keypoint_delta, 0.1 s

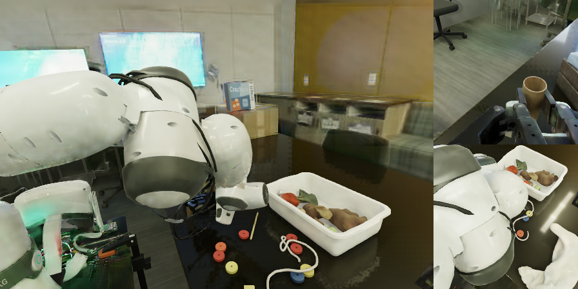R -145 482 767, -81 33 48, 51 -1 86, 24. Camera 555, -2 30 95, 100 7 0

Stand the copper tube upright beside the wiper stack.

R503504502514501524490502482
